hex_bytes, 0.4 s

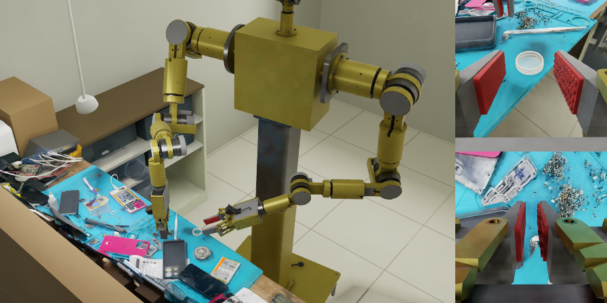R -216 1248 1328, 1 100 1, 6 -1 100, 10. L -71 1246 1360, -90 43 5, 6 0 100, 44. Base. Camera 1283, 0 56 83, 100 0 0

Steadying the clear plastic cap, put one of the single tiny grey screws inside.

7F97FD8337FE800803DB480280280380080080071F800800800
